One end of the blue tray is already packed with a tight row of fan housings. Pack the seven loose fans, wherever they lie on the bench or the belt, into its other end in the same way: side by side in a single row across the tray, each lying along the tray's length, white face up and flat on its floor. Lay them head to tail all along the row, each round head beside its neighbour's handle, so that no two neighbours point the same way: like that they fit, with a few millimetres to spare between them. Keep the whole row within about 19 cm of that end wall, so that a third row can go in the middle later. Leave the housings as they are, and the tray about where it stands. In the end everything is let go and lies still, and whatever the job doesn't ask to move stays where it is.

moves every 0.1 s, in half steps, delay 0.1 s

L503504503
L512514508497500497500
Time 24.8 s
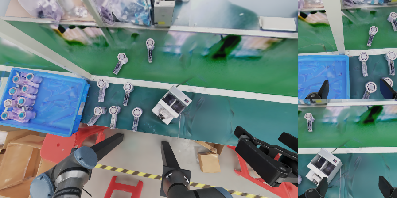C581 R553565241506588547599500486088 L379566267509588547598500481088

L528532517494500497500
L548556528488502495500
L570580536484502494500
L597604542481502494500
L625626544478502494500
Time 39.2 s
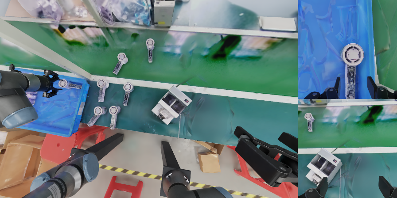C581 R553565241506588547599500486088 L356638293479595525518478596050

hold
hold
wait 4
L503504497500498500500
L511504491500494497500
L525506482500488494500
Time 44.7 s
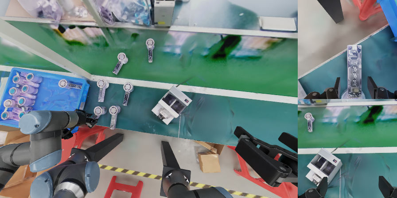C581 R553565241506588547599500486088 L399659244501600500421501562051

L500518500
L499526501
L500532503
L500526503501502501460
L500518503501502501460
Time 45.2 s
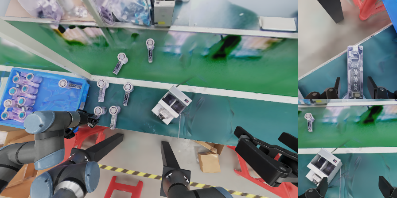C581 R553565241506588547599500486088 L399662243501600500421501562051

L499508501501502501460
L500502500
L500496500500502500461
L501494501500502500475
L501456501500500500474
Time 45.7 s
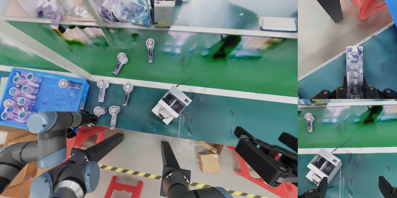C581 R553565241506588547599500486088 L399664243500600500421500562026

L500418503500500500474
L491394513
L480382519
L471382525
L466382531
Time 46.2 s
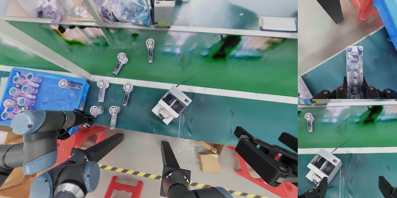C581 R553565241506588547599500486088 L398653244500600500421500562026

L471410525
L480438519
L489464512
L493480507
L497490506
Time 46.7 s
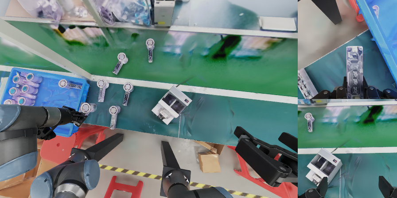C581 R553565241506588547599500486088 L395641247500600500421501562026

L499494504
L499496504
hold
hold
hold
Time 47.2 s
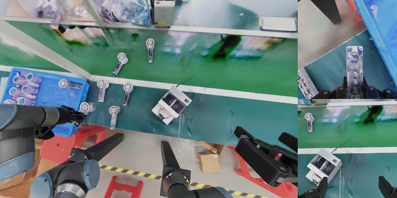C581 R553565241506588547599500486088 L395640248500600500421500562026

hold
L499502501500502500490
L493500507500506500490
L488500516500514500490
L477496528500522500490
L466494540500532500490
L457494550500540500490
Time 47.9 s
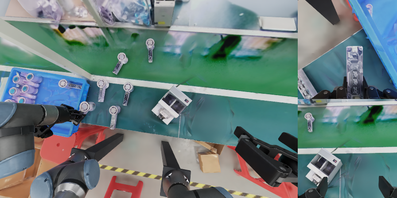C581 R553565241506588547599500486088 L393640250500600500426500567026

L448494560500548500490
L437494569499556501490
L428496575500562503490
L420498579500566503490
L413500580500568500490
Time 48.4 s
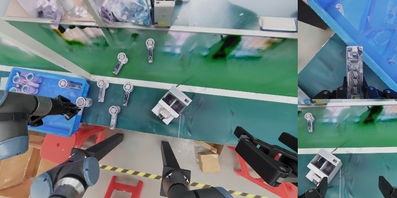C581 R553565241506588547599500486088 L385639259500600500444500583026

L407502581500570500490
L403506579500570500490
L403508577500570500490
L404510572500568500490
L407512567500564500490
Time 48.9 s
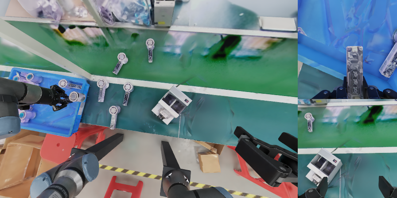C581 R553565241506588547599500486088 L371639271499600500478500597026

L411512559500560500490
L419512550500554500490
L428512543500546500490
L442510534500536500490
L456508525500526500490
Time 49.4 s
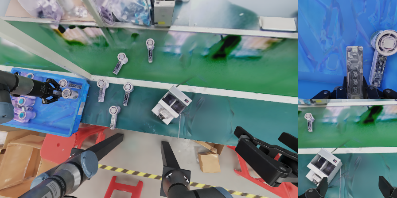C581 R553565241506588547599500486088 L359641279499600500508500600026

L472506515500516500490
L483502509500510500490
L492502503
L496500502
hold
